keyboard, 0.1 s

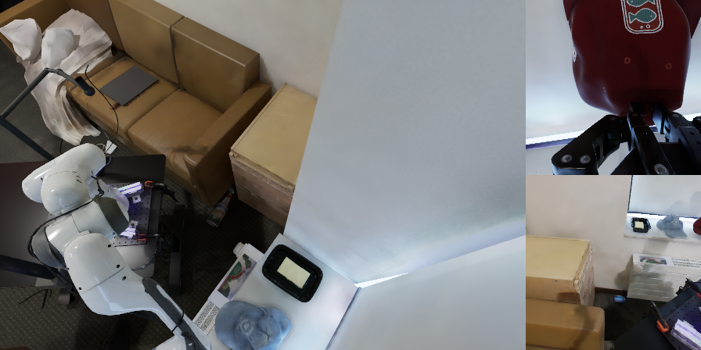R -145 1050 -254, 23 93 -28, 77 0 63, 17. Camera 1258, 0 89 45, 100 0 0

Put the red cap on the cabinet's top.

> x17
